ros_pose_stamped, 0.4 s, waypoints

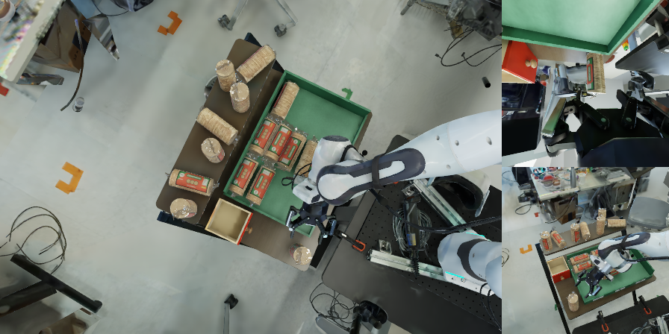R 462 226 133, -29 79 -55, -94 -34 0, 84. Camera 655 237 1225, 6 -11 -99, -85 -52 0
pose: {position: {x: 0.4615, y: 0.2258, z: 0.1332}, orientation: {x: -0.719, y: 0.506, z: 0.390, w: 0.273}}
gripper: {position: 0.0838}

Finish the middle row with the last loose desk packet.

pose: {position: {x: 0.4419, y: 0.2760, z: 0.0992}, orientation: {x: -0.722, y: 0.506, z: 0.388, w: 0.270}}
gripper: {position: 0.0842}
